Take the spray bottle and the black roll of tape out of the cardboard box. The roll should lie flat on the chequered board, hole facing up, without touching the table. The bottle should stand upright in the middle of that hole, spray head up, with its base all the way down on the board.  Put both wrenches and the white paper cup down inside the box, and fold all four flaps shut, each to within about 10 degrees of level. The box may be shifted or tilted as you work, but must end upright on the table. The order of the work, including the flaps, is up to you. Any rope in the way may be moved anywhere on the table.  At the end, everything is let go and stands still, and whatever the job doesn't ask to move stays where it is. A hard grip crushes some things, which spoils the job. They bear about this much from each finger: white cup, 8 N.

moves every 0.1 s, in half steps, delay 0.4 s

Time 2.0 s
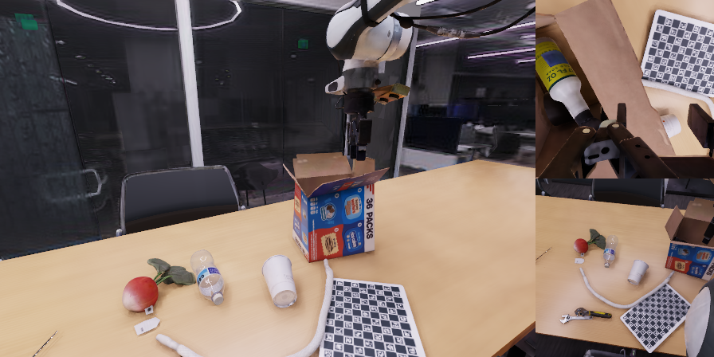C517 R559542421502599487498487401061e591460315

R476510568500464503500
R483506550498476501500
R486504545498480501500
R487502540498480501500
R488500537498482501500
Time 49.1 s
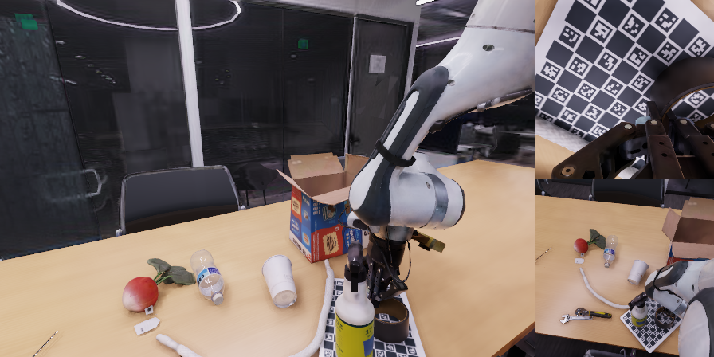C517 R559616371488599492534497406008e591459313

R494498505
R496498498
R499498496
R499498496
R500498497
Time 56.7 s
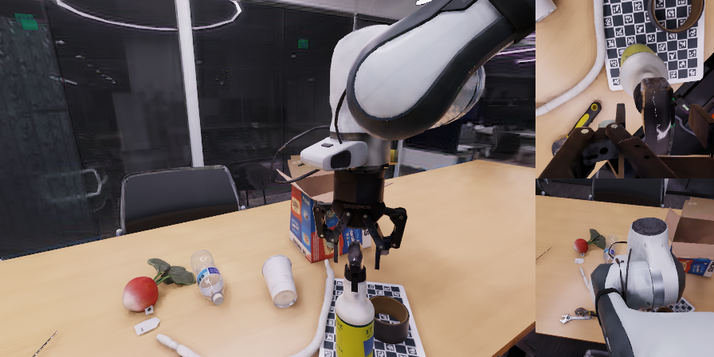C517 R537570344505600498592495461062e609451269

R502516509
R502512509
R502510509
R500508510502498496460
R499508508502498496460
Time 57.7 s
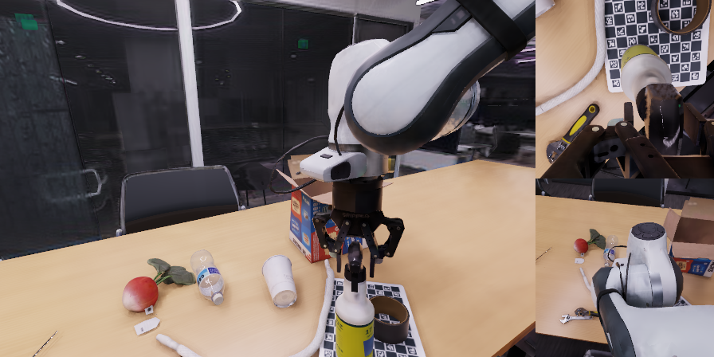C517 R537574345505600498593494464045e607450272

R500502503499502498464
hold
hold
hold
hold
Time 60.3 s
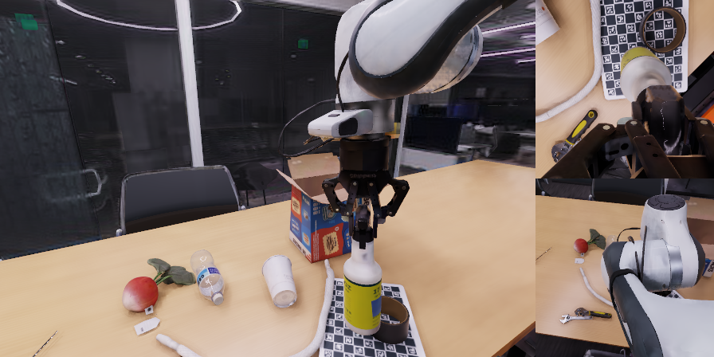C517 R544560354507600498593493463036e611451269

R542488506
R538488504
R531488502
R529488498
R526488498
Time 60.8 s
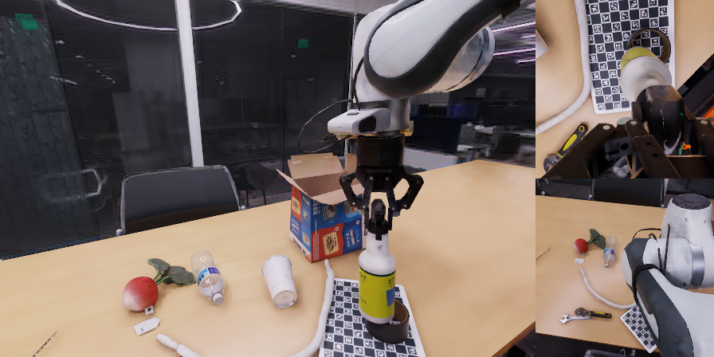C517 R552560359507600497593492463036e612451270

R526488498
R524488499
R519488496
R515488494
R511488492
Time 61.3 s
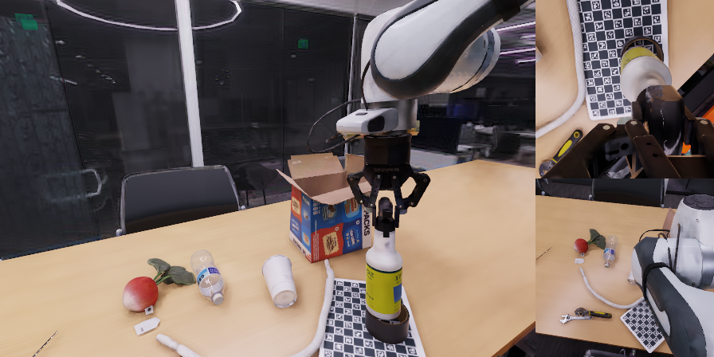C517 R556560362507600497593492463036e612451270

R510488490
R509488488
R506490488
R503492488
R500494490
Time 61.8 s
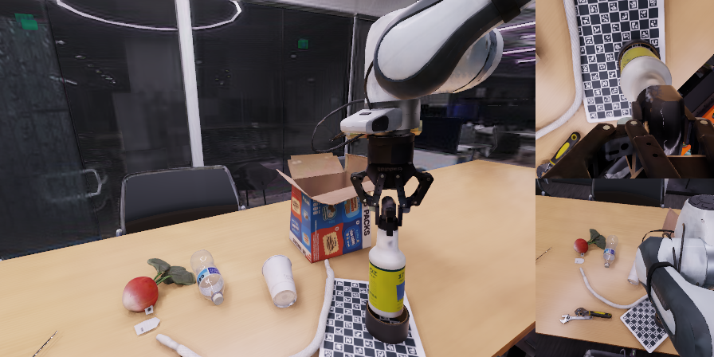C517 R558560363507600497593492463036e613451270

R498498494
R496500498
R496502501
R496504501
R496504501
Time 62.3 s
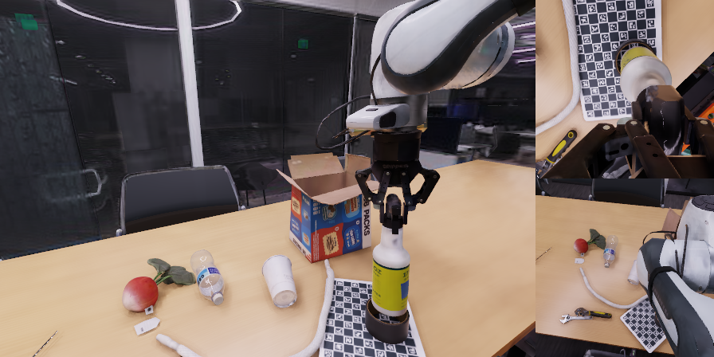C517 R559558362507600498593493465036e614451267

R496502501
R496502501
R497502502
R497502502
R498502504
R498502504
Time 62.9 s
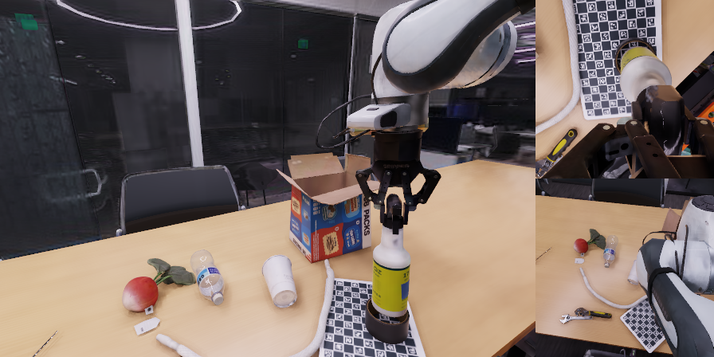C517 R559558361507600498593493464036e614451266

R498500504
R498500504
R498498504
R498498504
R498498504
hold
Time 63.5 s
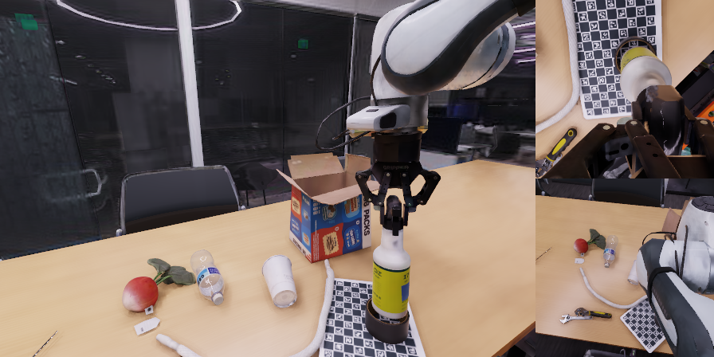C517 R559559361507600497593493464036e614451267

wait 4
R500502500
R500506500
R501510502
R501516502
R501522502
R503530500
R503538500
R504542499
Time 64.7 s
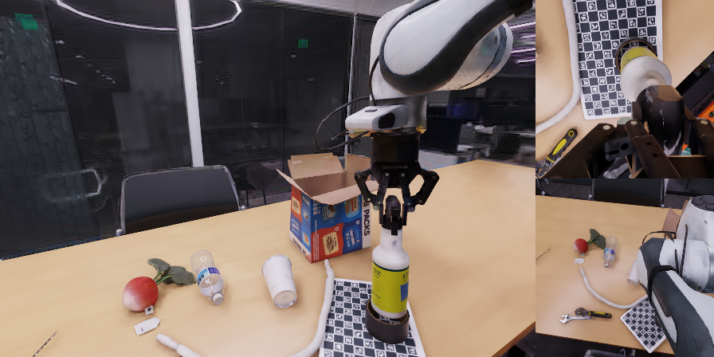C517 R559559361507600497593493464036e613451268

R506544498
R508544497
R508542497
R508532497
R508528497
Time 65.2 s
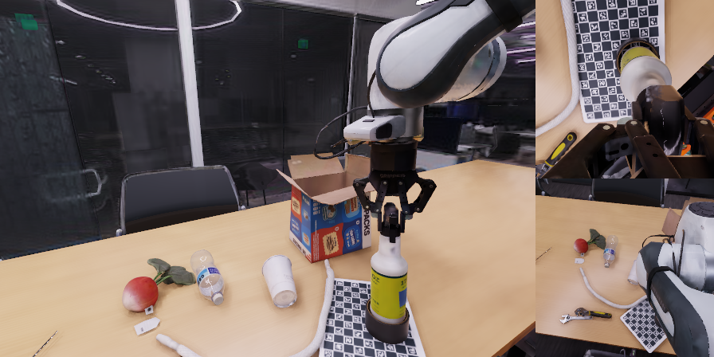C517 R559564362507600497593492464036e612451270

R508526497
R506526495
R506522495
R505520496
R506520498
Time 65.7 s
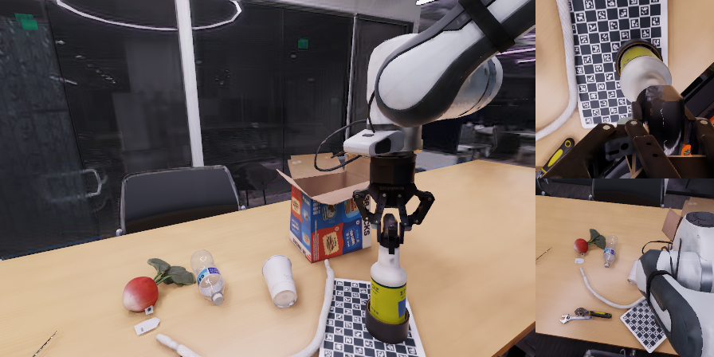C517 R559569362507600496593492464036e610450272

R506518498
R506516498
R505512496
R505510496
R506508495504498502525
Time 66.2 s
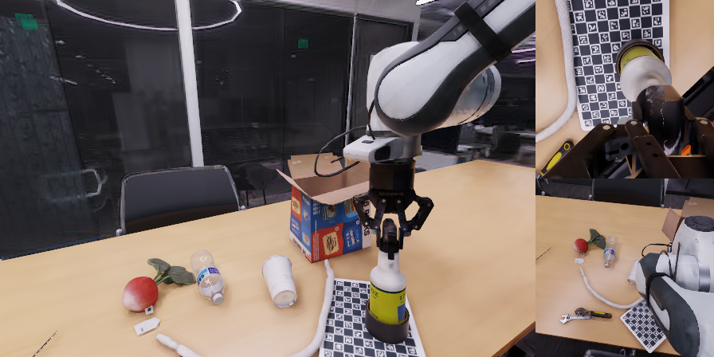C517 R559572362507600496593492464036e610450274

R506508495504498502525
R506506495503498500525
R506504495503500500524
R504500495502500499515
R502496496502500499505
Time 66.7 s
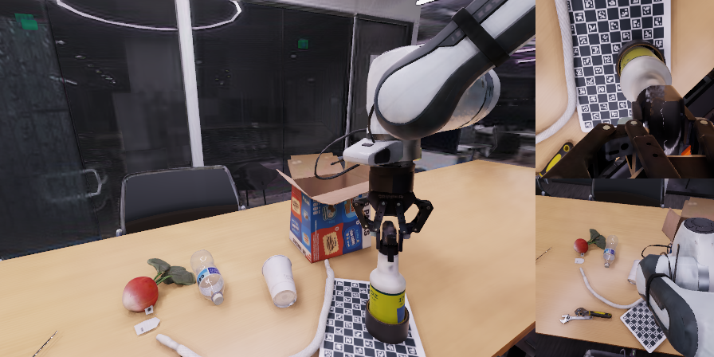C517 R559573362507600497593493464036e609450274

R502494499
R500494500
hold
hold
hold
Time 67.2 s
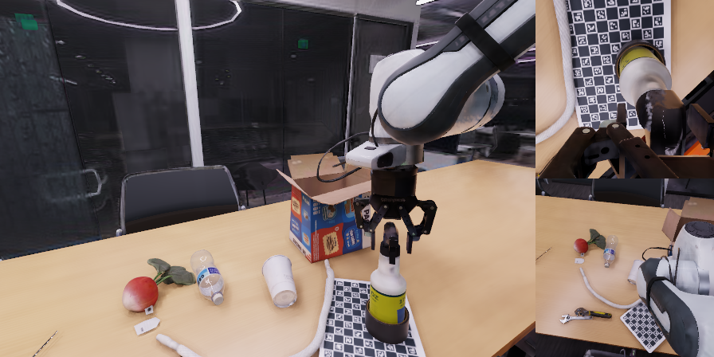C517 R560574361506600497593493464061e610450274

hold
hold
hold
hold
hold
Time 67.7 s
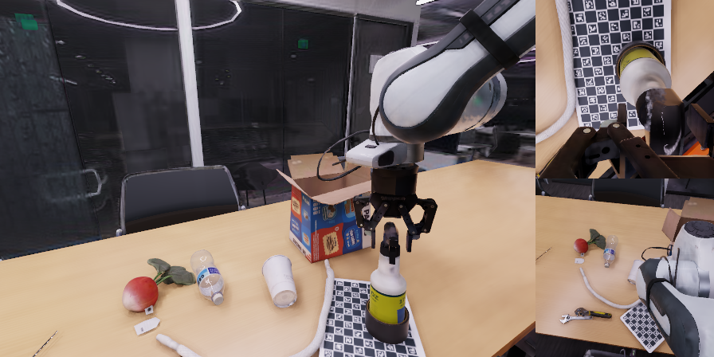C517 R560573362506600498593494465060e610450273

hold
R499480498
R499460498
R482418496500506500500
R468384494501512502500
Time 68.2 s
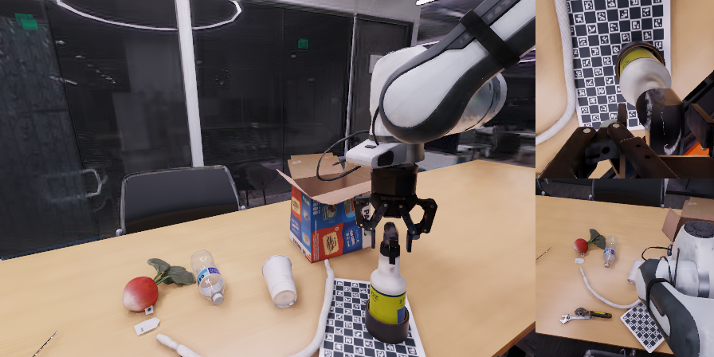C517 R560573362506600498593493464060e610450273

R438382481502522503491
R418394467504532505491
R404440452502534506489
R402482446499532506500
R417506452496528505500
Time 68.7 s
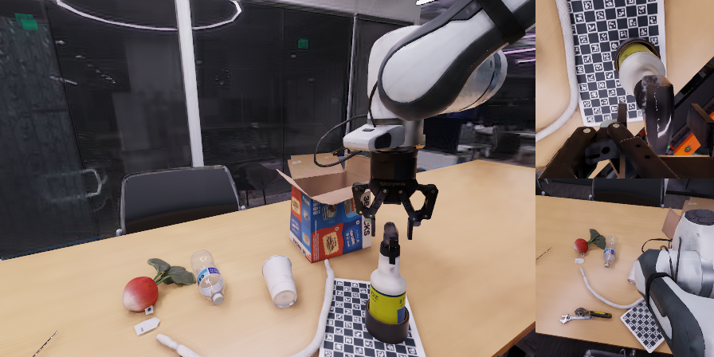C517 R558564361507600498592492461059e612451270

R422530456496524505500
R424546459496522505500
R420560460498522507500
R433554470498516507500
R433556470498516507500
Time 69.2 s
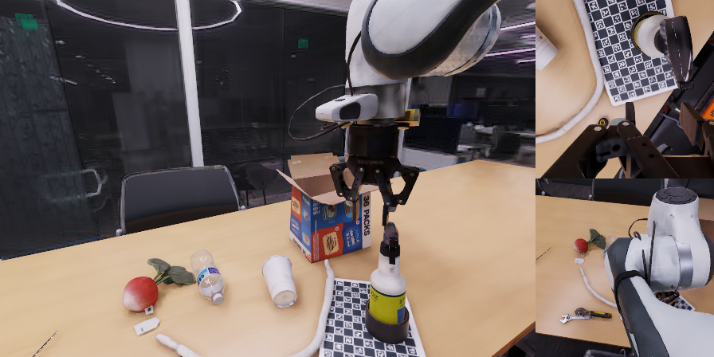C517 R545554354506600500583495445047e614451265

R430558467498518507500
R424564462498520507500
R433554468498516507500
R432558466498516507500
R429560466497518510500
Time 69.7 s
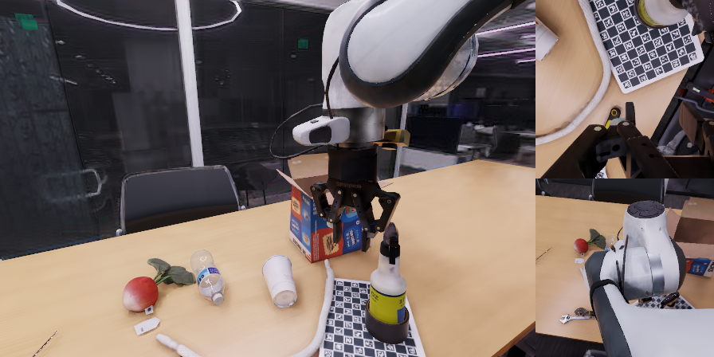C517 R534562346506600499576495435047e610451269

R424566459497520510500
R436554465498516507500
R435556464498516507500
R430558463498516507500
R423564460498518507500
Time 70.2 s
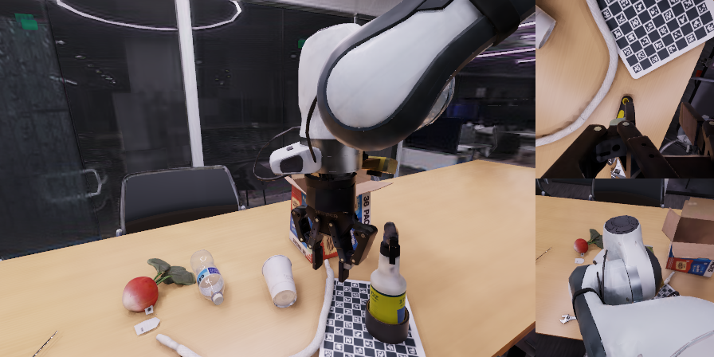C517 R524572339505600500569497427047e604450273

R435554466496516505500
R433558468496516505500
R430562473498516504500
R424568469499516506500
R435556476498512504500
